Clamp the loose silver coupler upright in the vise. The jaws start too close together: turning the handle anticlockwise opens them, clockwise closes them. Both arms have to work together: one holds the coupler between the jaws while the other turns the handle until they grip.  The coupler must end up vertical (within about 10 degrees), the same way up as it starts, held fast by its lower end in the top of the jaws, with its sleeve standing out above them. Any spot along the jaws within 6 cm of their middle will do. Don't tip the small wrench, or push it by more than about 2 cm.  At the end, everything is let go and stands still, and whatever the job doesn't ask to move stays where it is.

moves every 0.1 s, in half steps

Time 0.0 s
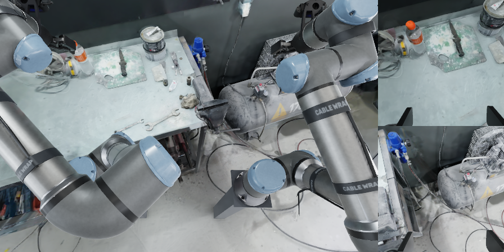C562 R592636391500588548600500501087 L396635391498588548600501503088

R495506496501500498460 L513508505
R491512495501498496460 L525518512496498499500
R481526488502496490460 L556540526492496499500
R471540480503494486490 L584562539488494498500
R458560471504492478460 L613582552486492497500
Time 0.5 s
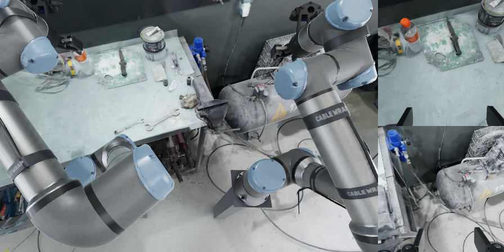C562 R590639389502588548600496502056 L402639394498589545600500504088

R445574464506490474460 L634596563484490498500
R435588458508488469460 L649606569482488497500
R429596455509488465460 L659612572482488497500
R426600454510486463460 L662614574482488497500
R424602453510486463467 L664616574482488497500
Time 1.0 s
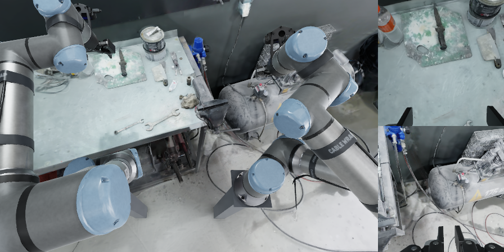C562 R580652383513585551598480507012 L423655404497593537599499510088

R422602453513484462483 L665616572480488497500
R422604453513484462492 L665616572480488497500
R422602453513484462494 L664614574480488497500
R422602453513484462500 L666614575480488497500
R422602453513484462500 L666614575482488497500
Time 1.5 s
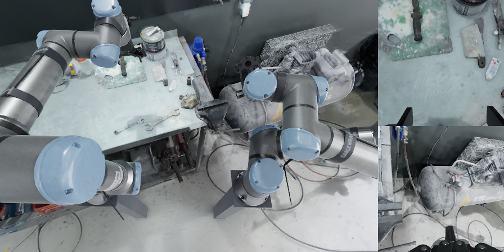C562 R569666376524579556592463513000 L445670414498596527599498516088

R422602453513484462500 L666614575482488497500
R423602451511484461500 L664614574482488497500
R423604451511486461500 L664614574480490497500
R423604449511486461500 L664616574480490497500
R423604449511486461500 L664616574480490497500
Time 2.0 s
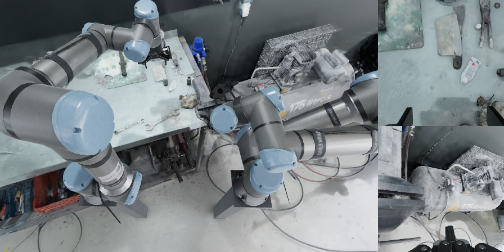C562 R556684368535569563580443518000 L472689427498599516597498522088

R426598452510486463500 L666616575480488497500
R430594454509486465500 L664616574480488497500
R439584459508488469500 L659612570480488497500
R445576464506490472500 L652608567482488497500
R454564469504492478500 L634594558484490496500
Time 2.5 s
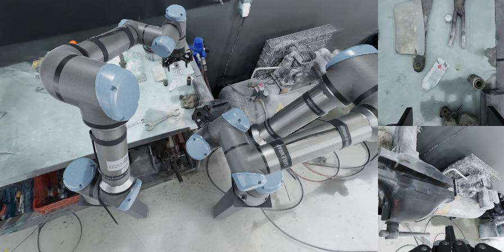C562 R546697361542560568568429520000 L496705438499600506596499528088

R461554474505494481500 L617582552486492497500
R469542480503494486500 L590564539490494498500
R478532485502496488500 L569550531492496499500
R485522490501496492500 L544532519494498500500
R491512495 L527520513
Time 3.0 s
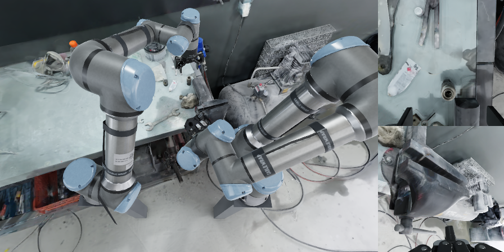C562 R541703358545555570562424520000 L509715444500600501595500531088

R495508496 L515512506
R499504497 L507506503
L504504501
hold
hold
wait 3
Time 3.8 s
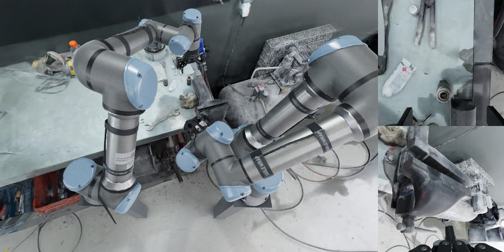C562 R541704358545555571561423521000 L510716444500600499595500531088

R493510502504498495500 L498506499500496500469
R489522502507496488500 L498514499500492500469
R475550503515492472500 L496534499500484500469
R463576503521486457500 L493552495500476500490
R452602503529482441500 L491568495500474500482
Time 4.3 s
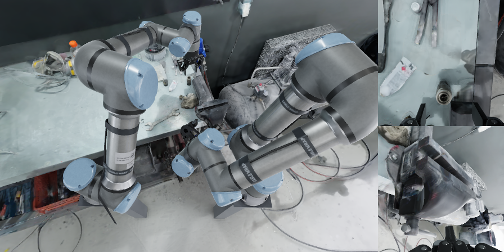C562 R538709358548546575552417518000 L510719444500600500593500536058

R443622504534478429500 L491578495500476500500
R443636504535476432500 L493574497500484500500
R445646504532476439500 L494570498500490500500
R475656510518482475500 L496554499
R505662515503488508500 L496542499
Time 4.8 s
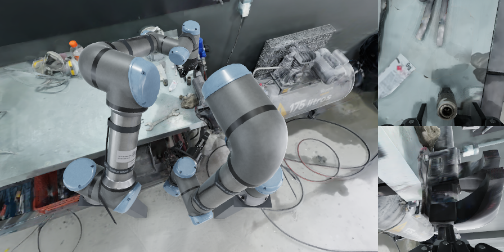C562 R531729359549519585523403508000 L509729444500600500590500544057

R553644525494494528500 L498528499
R590624535490498537500 L498518499
R613578540492498527500 L497510501
R628540545496500516500 L497506501
R617502541499500502500 L498504499
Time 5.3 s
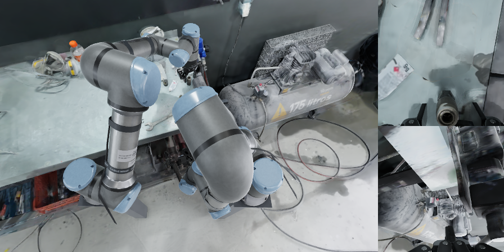C562 R543745363544528585535407512000 L509732444500600500590500544057

R604478536504500491500 L496502499
R579468528505500487500
R559468521505500487500
R538476513504500491500
R522484509502500494500
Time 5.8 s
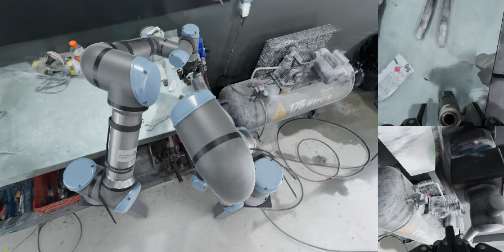C562 R555742368545524586530405510000 L509732444500600499590500544057

R511492504
R506496502
hold
hold
hold
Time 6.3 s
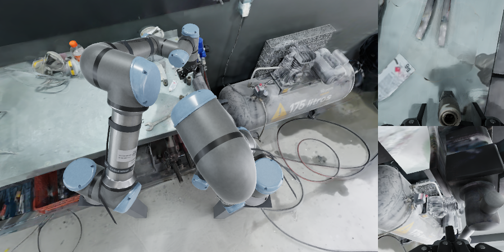C562 R556741368546523586529405510000 L509732444500600500590500544057

hold
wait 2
R504490501501500496500 L502502501500500500460
R509482504503500493500 L502502501500500500460
R518460505505500482500 L502500501500500500460
R523442507508500473500 L502502501
